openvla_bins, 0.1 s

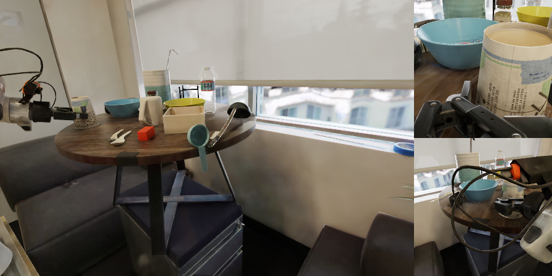R -475 -94 802, 81 -1 58, 57 25 -79, 88. Camera 206, -5 -94 -34

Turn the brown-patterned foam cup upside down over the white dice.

126 127 126 128 128 128 254
